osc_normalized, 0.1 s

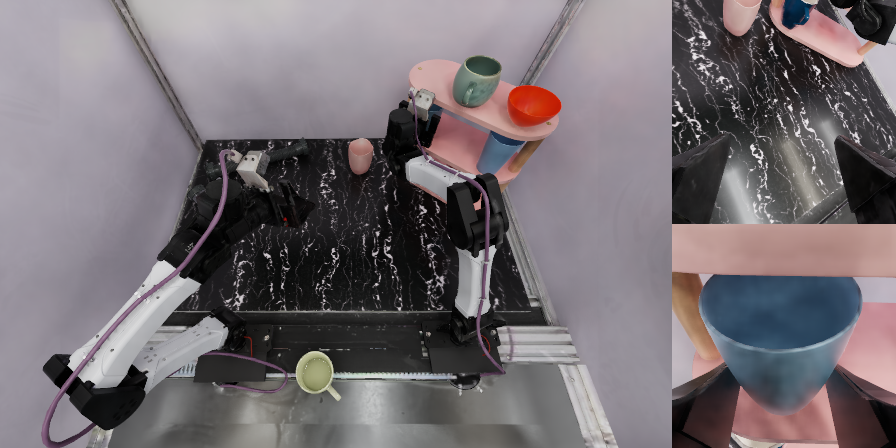R 567 -251 249, 76 -65 -2, -65 -76 3, 68. L 246 115 311, 76 -57 -29, -44 -80 41, 87. Camera -136 21 855, 51 0 -86, -2 -100 -2

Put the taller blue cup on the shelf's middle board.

[0.004, -0.002, -0.014, 0.000, 0.000, 0.000, -0.08, 0.000, 0.000, 0.000, 0.000, 0.000, 0.000, -1.00]
